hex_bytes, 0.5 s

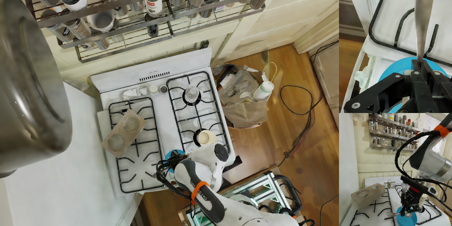R 10 1124 -127, -53 81 -24, -46 -4 89, 6. Camera 1232, 0 99 11, 100 0 0

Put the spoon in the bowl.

74B7E78887FF8017FAFFF
